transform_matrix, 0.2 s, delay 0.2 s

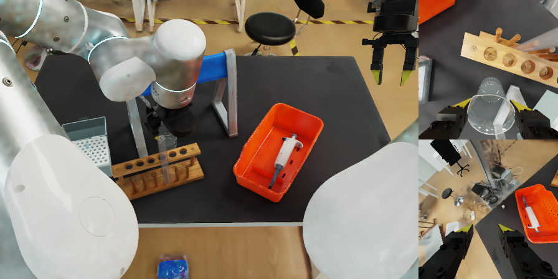R 655 -413 323, -61 1 -79, 53 74 -41, 46. L 706 116 102, 21 16 -97, -60 80 0, 61. Camera 58 23 856, 63 -3 -78, -3 -100 2
right matrix: -0.585 0.534 -0.611 0.655 0.670 0.742 0.007 -0.413 0.457 -0.405 -0.792 0.323; gripper: 0.046
left matrix: -0.774 -0.597 0.210 0.706 -0.577 0.802 0.155 0.116 -0.261 -0.001 -0.965 0.102; gripper: 0.061

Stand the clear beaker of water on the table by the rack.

right matrix: -0.584 0.535 -0.610 0.655 0.671 0.741 0.007 -0.413 0.457 -0.405 -0.792 0.323
left matrix: -0.772 -0.600 0.209 0.705 -0.579 0.800 0.155 0.117 -0.261 -0.001 -0.965 0.090; gripper: 0.020
